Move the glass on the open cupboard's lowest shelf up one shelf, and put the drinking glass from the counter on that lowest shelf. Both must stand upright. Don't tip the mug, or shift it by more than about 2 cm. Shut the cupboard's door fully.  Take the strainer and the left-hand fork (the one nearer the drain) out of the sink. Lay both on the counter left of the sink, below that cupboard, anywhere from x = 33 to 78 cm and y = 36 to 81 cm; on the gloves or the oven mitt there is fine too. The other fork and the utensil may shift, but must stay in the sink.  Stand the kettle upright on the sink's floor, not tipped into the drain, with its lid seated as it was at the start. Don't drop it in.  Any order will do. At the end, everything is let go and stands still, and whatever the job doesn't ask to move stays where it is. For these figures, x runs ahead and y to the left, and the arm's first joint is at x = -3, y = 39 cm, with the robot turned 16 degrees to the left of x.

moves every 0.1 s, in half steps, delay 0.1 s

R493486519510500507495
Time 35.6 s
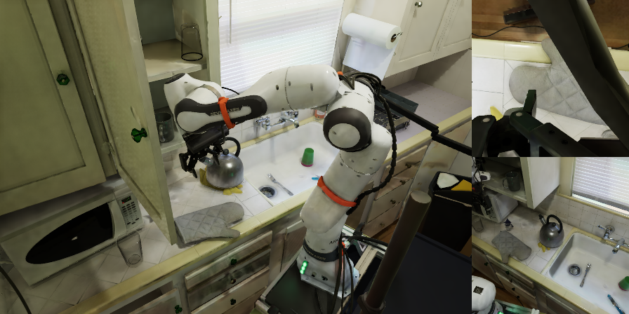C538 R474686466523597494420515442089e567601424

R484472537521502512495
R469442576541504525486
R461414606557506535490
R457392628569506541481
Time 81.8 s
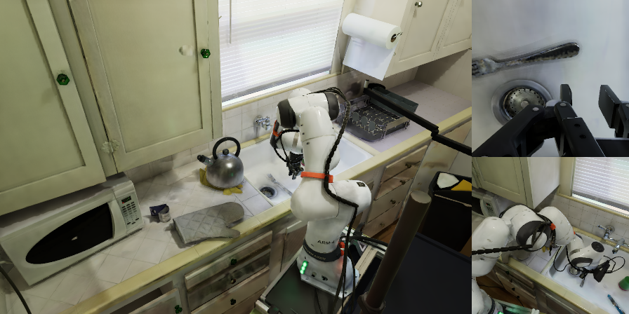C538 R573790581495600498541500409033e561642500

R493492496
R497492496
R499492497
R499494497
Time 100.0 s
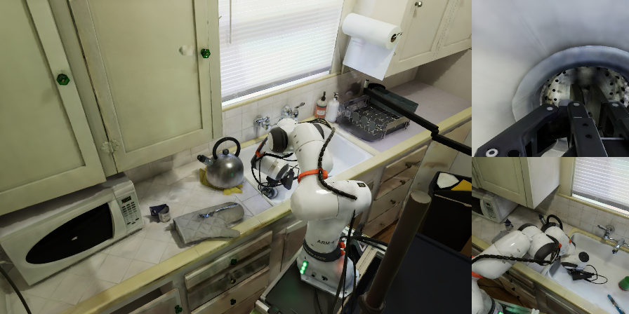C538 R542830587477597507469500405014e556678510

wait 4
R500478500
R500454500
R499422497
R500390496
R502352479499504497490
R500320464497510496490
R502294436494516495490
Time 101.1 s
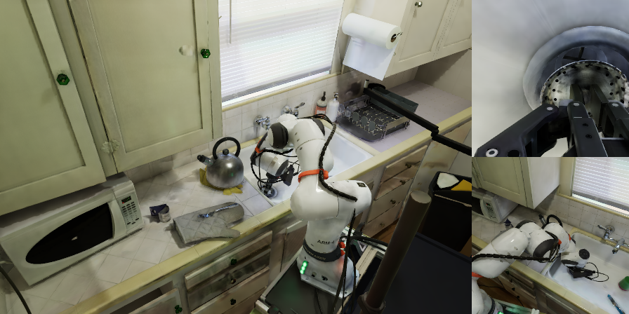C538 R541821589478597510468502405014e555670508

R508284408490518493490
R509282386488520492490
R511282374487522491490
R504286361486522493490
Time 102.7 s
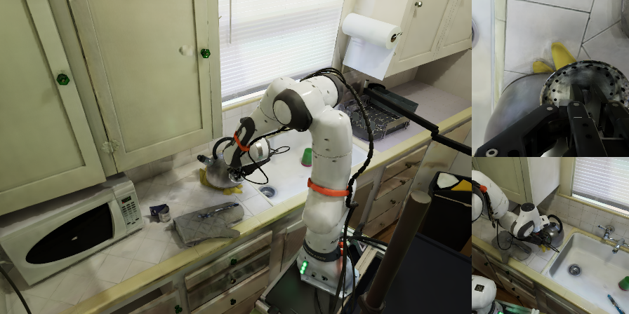C538 R497751533488598518424503435014e547608453

R366550445513508515490
R386562473513506511490
R401566493511506510490
R428554505508506506490
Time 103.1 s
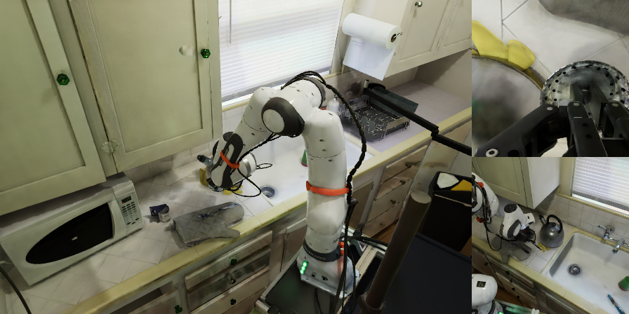C538 R472757523479594527422500437014e536613453

R451542509504506504490
R479524510502506501490
R498510508
R511502505
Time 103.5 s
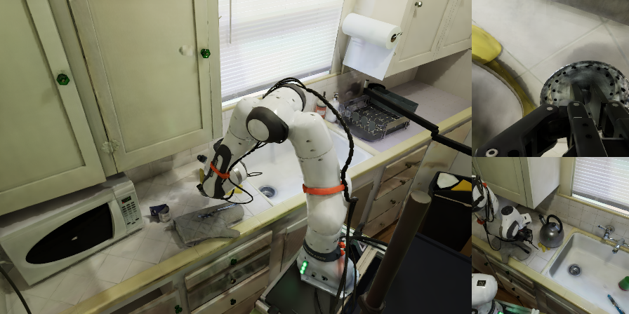C538 R464762524477593530422501438014e527618455

R517496502
R520496501
R521498499
R520498496
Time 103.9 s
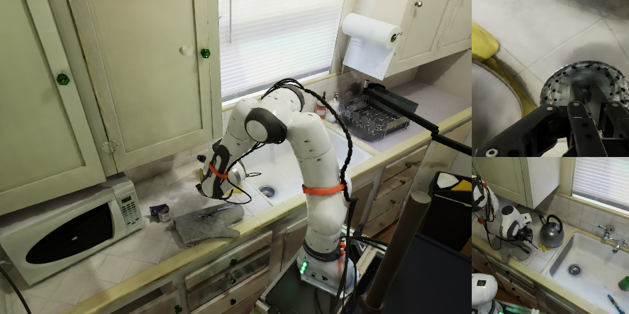C538 R464762525477593530421500439014e526619455

R518498495
R514498494
R511496492
R507494495
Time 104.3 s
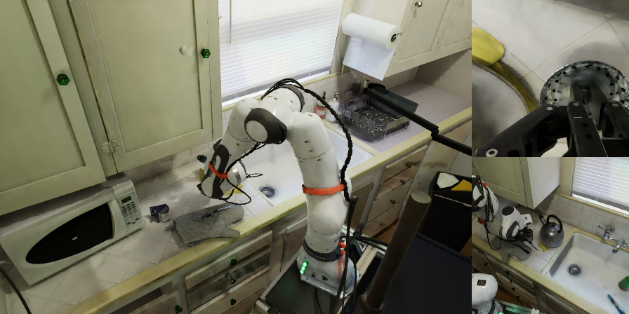C538 R465763525478593530420500440014e526619455

R504494496
R502492496
R502494496
R501496498
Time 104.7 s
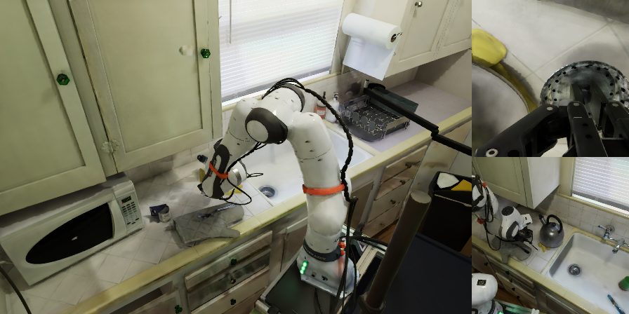C538 R466762524478593530420501439014e527619454

hold
hold
hold
hold
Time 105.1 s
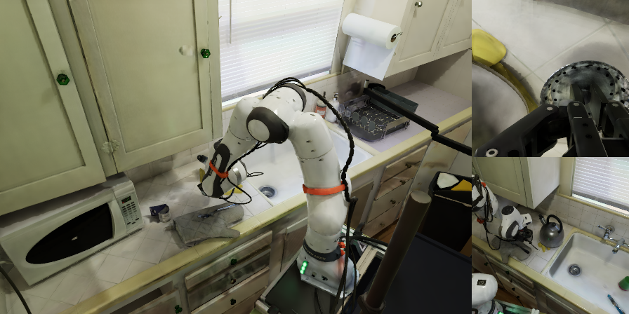C538 R466762524478593529420500439014e527618454

hold
R496516503
R493528505
R489544508
R486556511
R481558515
R477554520
R476540522504500504490
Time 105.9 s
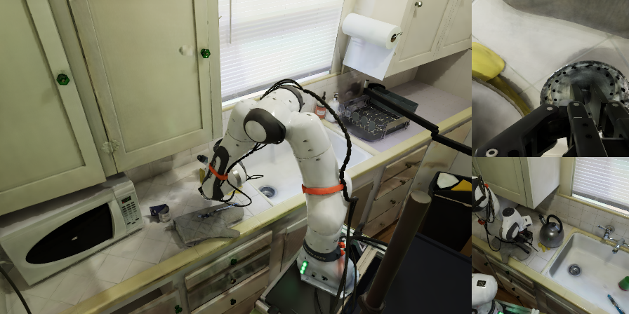C538 R467768523480594528421501439014e525621456

R478528518504500504490
R480520517504500504490
R481514515504500506490
R482512514504500506520
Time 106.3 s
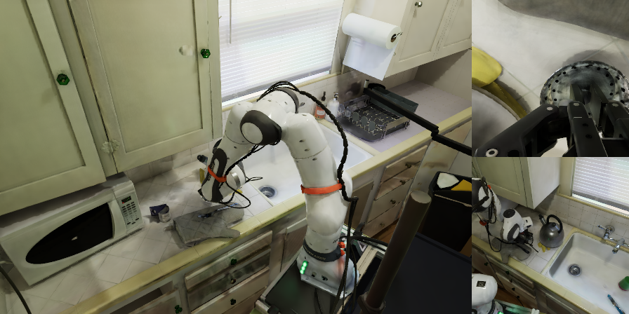C538 R466770524480594528421501439014e523623458

R482512514504500506520
R488512512504500504520
R490512506504500502511
R500486496
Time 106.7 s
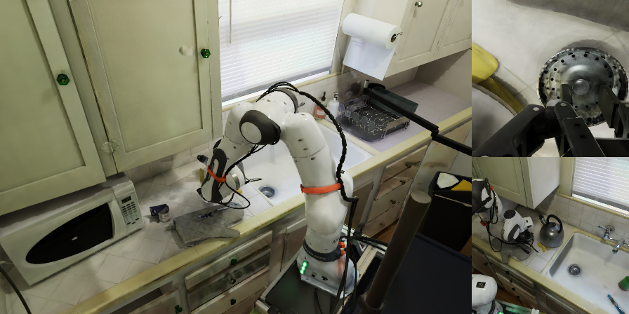C538 R465770525478593529420500440033e523624459

R508458484
R528424476498496499500
R550398467496492498500
R600382460492478494500
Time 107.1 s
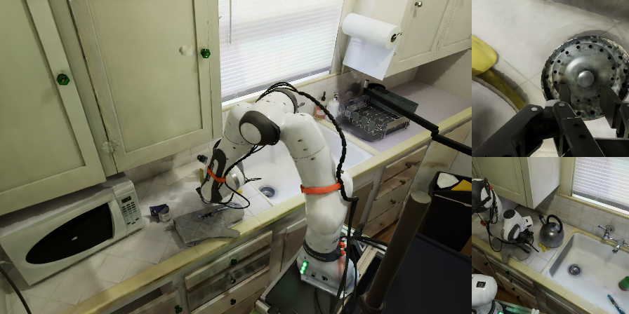C538 R464766526476592531421500439034e526621458

R638382456487468489500
R631404460489470490500
R649400469488464488500
R660396470489456486500
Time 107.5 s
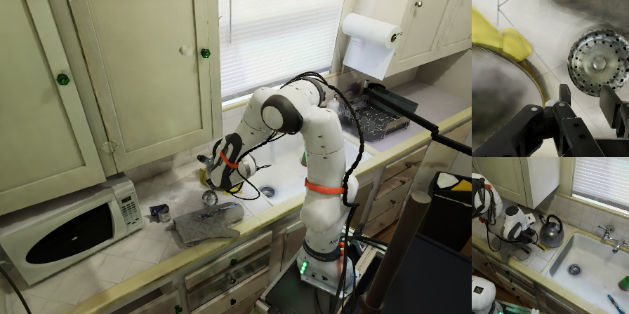C538 R479753525476594525430501429034e543610454

R666382479489444486500
R668366489490436488500
R652354504493430492509
R636350514494426495509
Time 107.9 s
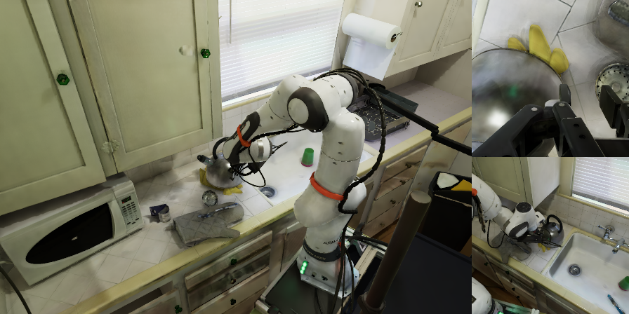C538 R499741529478596515450502413035e558604445

R602368519495430497511
R576384526495434497500
R547412527496444500500
R527432527494450504500
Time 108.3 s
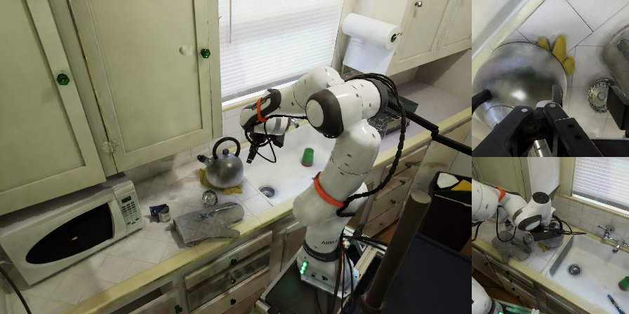C538 R514721535475597507481503402047e568601434

R502436546494446513500
R483434565491440522500
R462440577489440528500
R446452583488444530500
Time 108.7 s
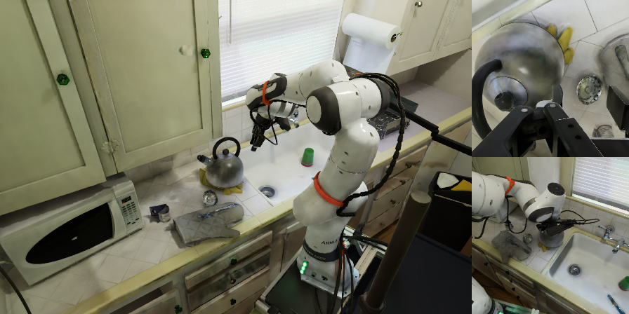C538 R516711543469595500508502400047e569601438

R440470571488456523500
R440482558491466518500
R430486566492478512500
R420484576492486507500
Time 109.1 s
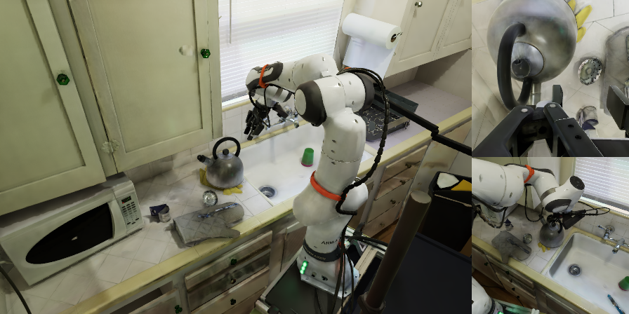C538 R510706555461592491528502404047e564604451

R414484585493492505500
R409488585493494505500
R422492568491496505500
R435494550491498505500
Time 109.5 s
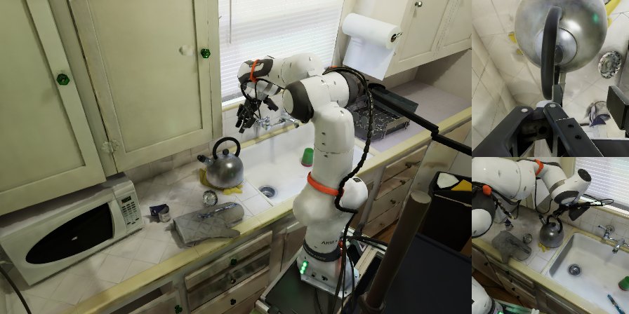C538 R500705568460591489533504406047e558609463

R455492527490502502500
R470488507490502502500
R479486492490502502500
R483484485492502503500
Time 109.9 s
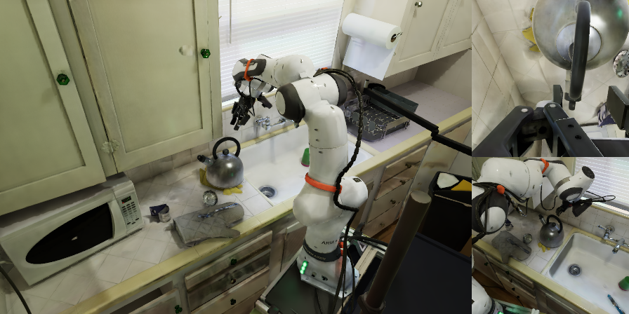C538 R495706575460591488535503406047e554614470

R486484482492504503500
R487484480492504503500
R488486483493504501500
R493490488
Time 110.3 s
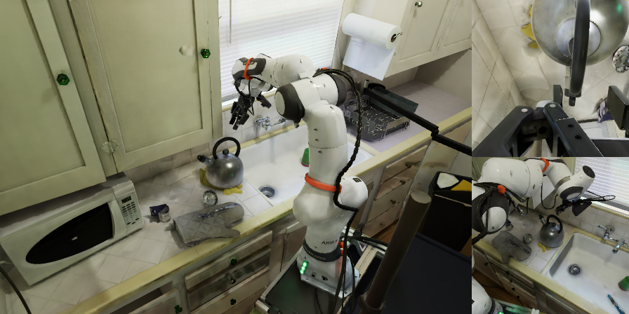C538 R494705574459590487534501406047e554614471

R497494492
R503496495
R506498496
R505498498
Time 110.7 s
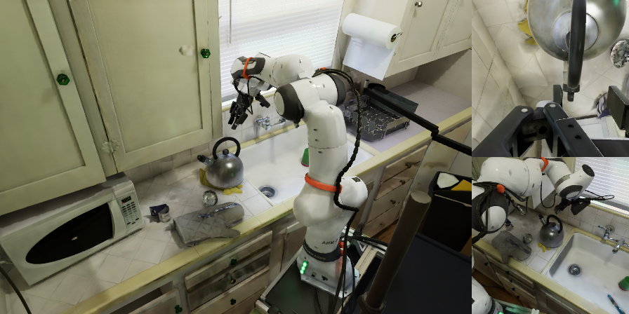C538 R493705573459590486533500406047e553614470

R504498497
R502498496
R500500496
R500500496
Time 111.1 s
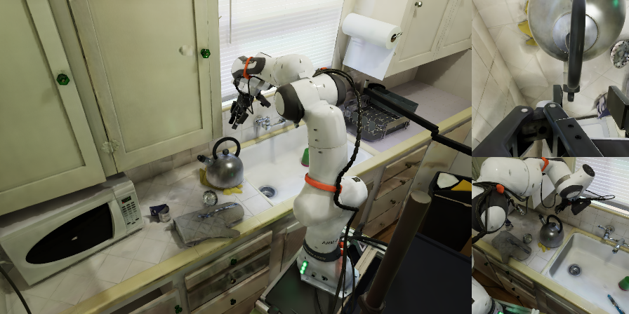C538 R494704573459590486533500405047e553614470

R500502496
R502502496
R502502496
hold
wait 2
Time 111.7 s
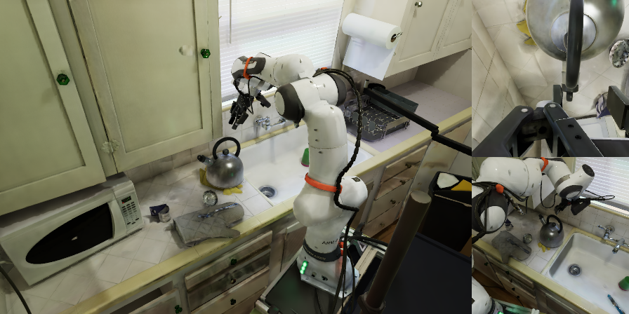C538 R494704572459590485533500405047e554614470

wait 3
R491520500502498501500
R485536499
R473562496502494501500
R463582498502492501500
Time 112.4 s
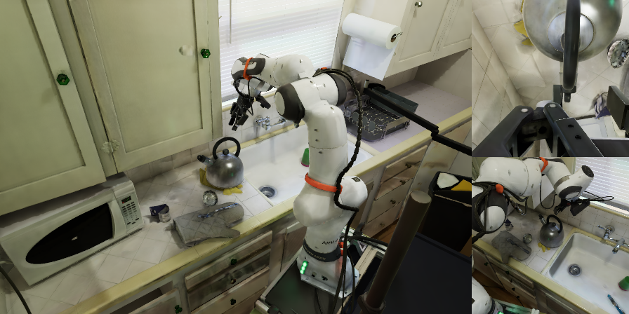C538 R493706571459590485533499406047e553614470

R462584501504492502500
R463582506504494502500
R467570508504496502500
R471560510504496502500
